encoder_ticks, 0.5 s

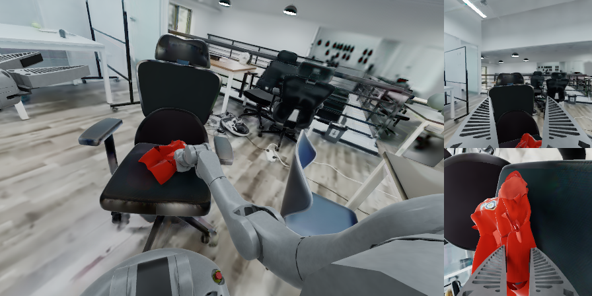R joints -42 1 -9 -65 92 -1 -46, 625 -128 571, 71 11 -70, -68 -14 -72, 47. L joints 72 20 -33 -151 -48 61 -21, 390 176 1052, 85 -53 7, -53 -85 0, 106. Base. Head -22 35. Camera -115 4 1173, 76 -38 -53, -33 -93 19
1565,2061,1941,1309,3091,2034,1519,47,2863,2278,1673,326,1499,2738,1804,106,0,0,2048,1797,2449

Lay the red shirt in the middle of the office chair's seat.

1585,2071,1946,1363,3097,2039,1532,5,2863,2278,1673,326,1499,2738,1804,108,0,0,2047,1797,2448
